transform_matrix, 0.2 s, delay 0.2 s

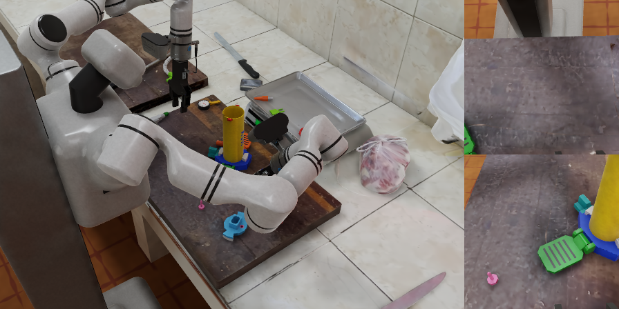R 319 -160 121, -8 60 -80, 99 12 -1, 46. L 288 149 180, -17 -12 -98, -4 99 -11, 38. Camera -221 -833 1010, 42 60 -68, 82 -58 0
right matrix: -0.090 0.992 -0.084 0.319 0.794 0.122 0.595 -0.160 0.601 -0.013 -0.799 0.121; gripper: 0.046
left matrix: -0.985 -0.042 -0.165 0.288 -0.022 0.993 -0.120 0.149 0.169 -0.115 -0.979 0.180; gripper: 0.038

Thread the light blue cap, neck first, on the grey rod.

right matrix: -0.196 0.975 -0.109 0.308 0.838 0.224 0.497 -0.185 0.509 0.006 -0.861 0.114
left matrix: -0.962 -0.105 -0.250 0.272 -0.079 0.991 -0.112 0.188 0.260 -0.088 -0.962 0.152
